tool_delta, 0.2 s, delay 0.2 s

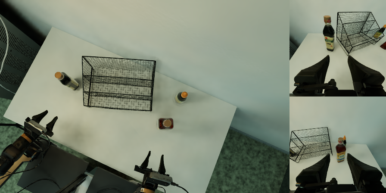R 45 951 -115, 24 40 88, 96 3 -28, 50. L -453 1056 60, 47 47 75, 86 -5 -51, 50. Camera 1250, 0 99 14, 100 0 0

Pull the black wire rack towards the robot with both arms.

R562482537506489495501 L517508509501486491499
